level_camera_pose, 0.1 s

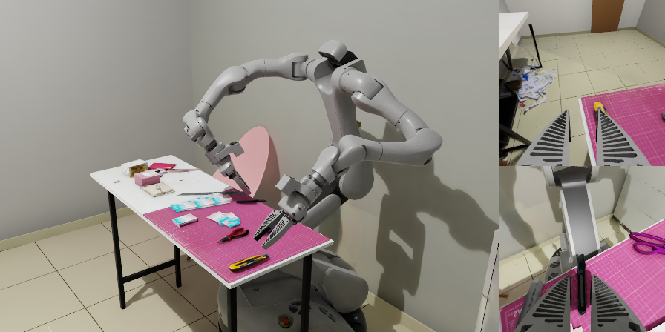R -10 781 1846, 58 81 8, 13 0 -99, 35. L 40 722 1309, -68 66 -32, -43 0 90, 47. Camera 841, 0 34 94, 100 0 0
R497695712558581508513500401035 L510681577432566468457500590047

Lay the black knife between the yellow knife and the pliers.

R498697711558581507513500401036 L510681577433566468457500590048
